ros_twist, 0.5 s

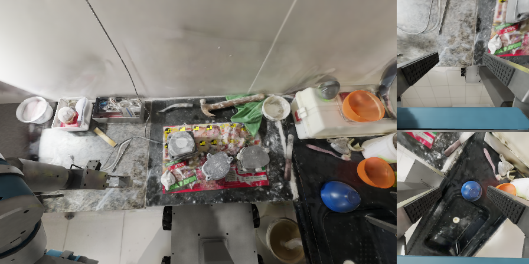R 336 -409 190, 21 5 -98, 58 -81 8, 92. L 413 355 137, -1 -1 -100, 1 -100 1, 91. Camera 390 92 683, 34 -1 -94, -2 -100 0

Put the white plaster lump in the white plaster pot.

right_twist: {linear: {x: 0.000, y: 0.000, z: 0.000}, angular: {x: 0.00, y: 0.00, z: 0.00}}
right_gripper: {position: 0.092}
left_twist: {linear: {x: 0.038, y: -0.217, z: -0.081}, angular: {x: 0.01, y: -0.01, z: 0.12}}
left_gripper: {position: 0.070}
